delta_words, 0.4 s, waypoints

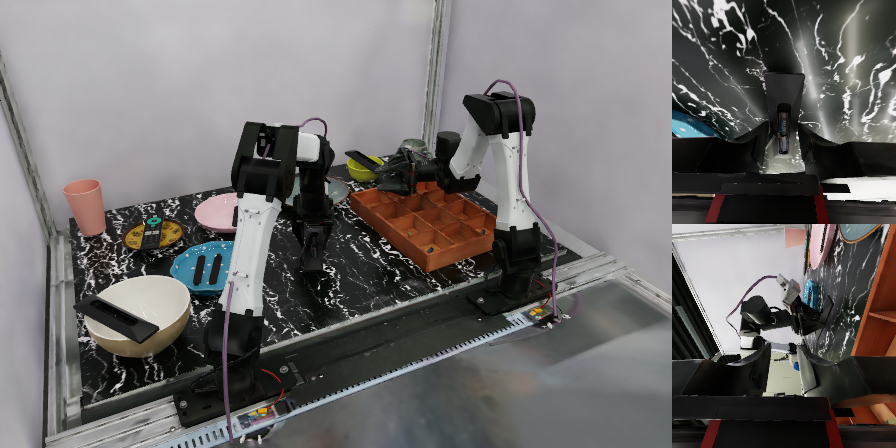R 111 553 1161, -100 1 -8, 1 100 -2, 40. L -54 671 1053, 0 98 20, 100 -1 3, 44. Camera 705, 0 51 86, 100 0 0

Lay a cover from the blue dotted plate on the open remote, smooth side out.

R right 0 open 1 L right 8 away 29 tipaway 2 close 16
